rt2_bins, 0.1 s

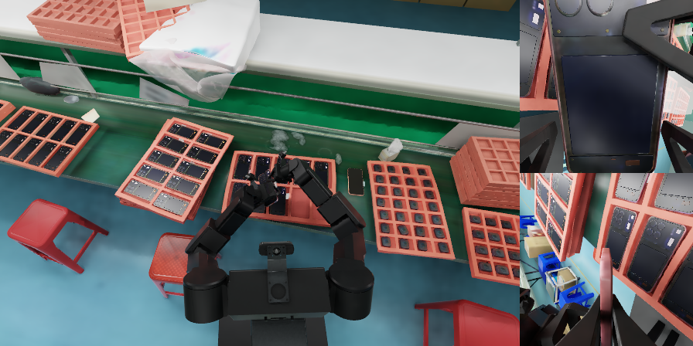R 532 -4 205, 7 73 -68, 12 -69 -72, 8. L 450 -4 189, 29 -64 -71, 11 -72 69, 98. Camera -149 40 1312, 54 0 -84, -3 -100 -2

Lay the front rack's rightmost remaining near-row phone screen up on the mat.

0 128 128 128 128 128 128 255 128 128 128 128 129 128 10
